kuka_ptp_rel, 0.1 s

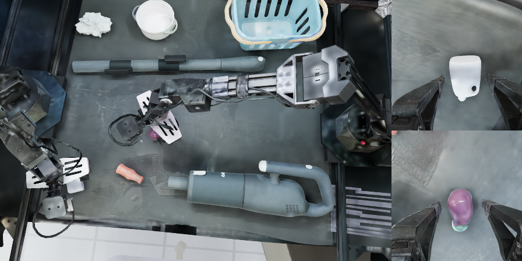R joints 0 40 -18 12 54 -43, -48 98 31, -18 24 -95, 78 63 1, 57. L joints -49 -4 54 -7 32 27, -201 306 21, -15 -5 -99, -32 95 1, 57. Camera -265 -30 906, 25 2 -97, 8 -100 1

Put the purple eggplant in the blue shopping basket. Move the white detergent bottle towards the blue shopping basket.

R: PTP_REL {A1 0.01, A2 0.01, A3 0.14, A4 0.01, A5 -0.13, A6 -0.03}
L: PTP_REL {A1 0.07, A2 0.09, A3 0.00, A4 -0.04, A5 -0.09, A6 0.11}
